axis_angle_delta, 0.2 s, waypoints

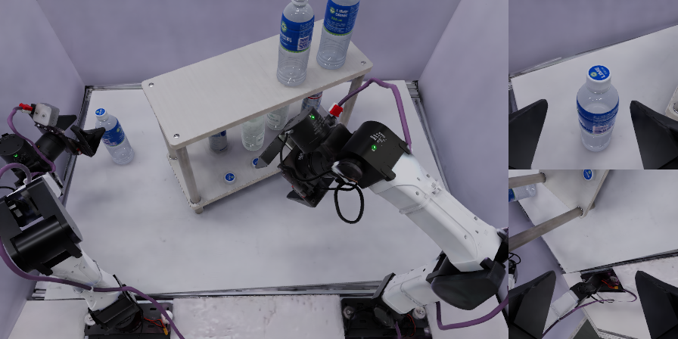R 204 -42 312, 48 32 -82, -46 -70 -54, 84. L 439 431 203, 89 -45 0, -45 -89 1, 87. Camera -169 14 942, 53 -1 -85, -2 -100 0

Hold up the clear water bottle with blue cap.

right position: 0.1 0.1 0.2; rotation: 0.56 -0.75 -0.33 0.5; gripper: 8.4
left position: 0.9 -1.0 -3.6; rotation: 0.62 -0.71 -0.32 1.5; gripper: 8.8
